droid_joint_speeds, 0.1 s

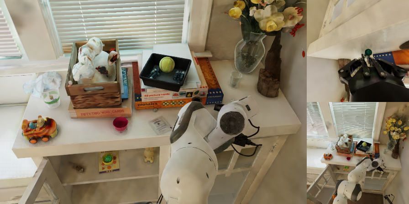R joints -16 33 -24 -91 46 173 -32, 660 -553 409, 61 -51 -61, 65 76 1, 17. Camera 84 -11 1170, 67 -23 -71, -33 -94 0

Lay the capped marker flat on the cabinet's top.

[-0.03, 0.01, 0.03, 0.00, 0.01, 0.01, -0.02, 1.00]
